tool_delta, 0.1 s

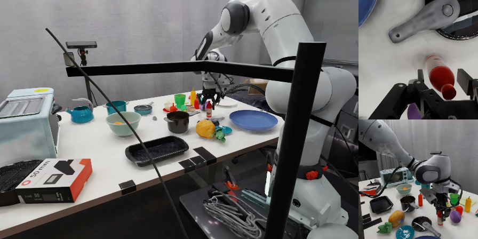R 168 436 1236, 1 100 0, -97 1 -23, 55. Camera 485, 0 38 93, 100 0 0

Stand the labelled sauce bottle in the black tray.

R504499504499500498501
